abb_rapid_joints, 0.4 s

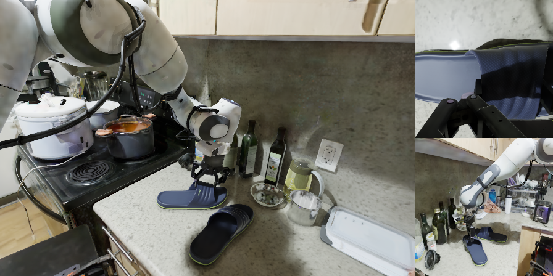R joints 15 35 -4 -104 14 129 125, 588 148 58, -18 13 -97, 80 -56 -23, 66. Camera 174 -359 559, 58 70 -41, 78 -62 3
MoveAbsJ [14.6,35.2,-3.8,-104.3,14.3,129.4,125.3], vmax, fine, tool0;
g_MoveTo 65.6;

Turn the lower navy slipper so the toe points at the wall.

MoveAbsJ [14.6,34.8,-3.8,-104.4,14.3,129.2,125.3], vmax, fine, tool0;
g_MoveTo 19.0;
